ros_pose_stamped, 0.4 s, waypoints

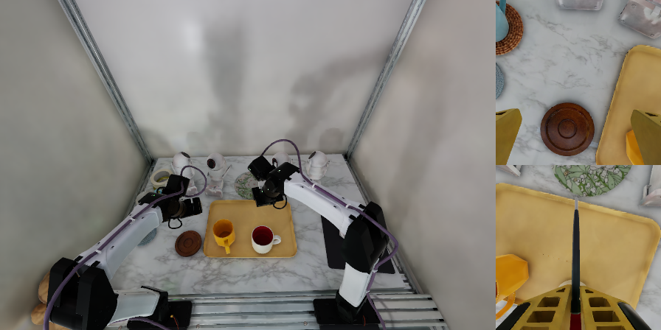R 328 -47 176, 31 16 -94, 24 -97 -9, 7. L 311 262 147, 46 11 -88, 26 -97 1, 92. Camera -116 -2 841, 69 1 -72, -1 -100 -2
right_pose: {position: {x: 0.3284, y: -0.0468, z: 0.1763}, orientation: {x: -0.977, y: -0.114, z: -0.167, w: 0.063}}
right_gripper: {position: 0.0069}
left_pose: {position: {x: 0.3109, y: 0.2624, z: 0.1474}, orientation: {x: -0.961, y: -0.128, z: -0.244, w: 0.026}}
left_gripper: {position: 0.0918}

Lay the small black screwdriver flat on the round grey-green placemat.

right_pose: {position: {x: 0.4681, y: -0.0183, z: 0.0810}, orientation: {x: -0.924, y: -0.112, z: -0.360, w: 0.055}}
right_gripper: {position: 0.0000}
left_pose: {position: {x: 0.2692, y: 0.1819, z: 0.1456}, orientation: {x: -0.959, y: -0.149, z: -0.238, w: 0.032}}
left_gripper: {position: 0.0930}
